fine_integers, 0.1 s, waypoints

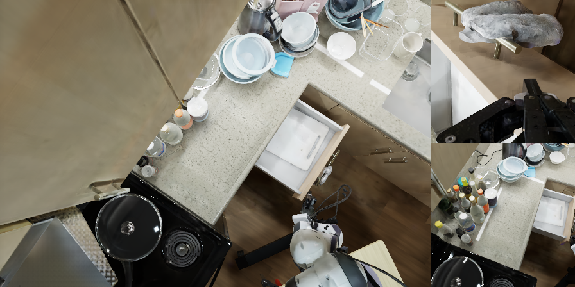R 410 -166 -58, 56 -54 -62, -45 43 -78, 0. Camera 702 173 1436, 7 -3 -100, -44 -90 0
41048,-16575,-5812,-10061,23573,-11356,28

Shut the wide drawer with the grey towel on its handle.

47969,-12762,-7344,-10988,21738,-11809,26
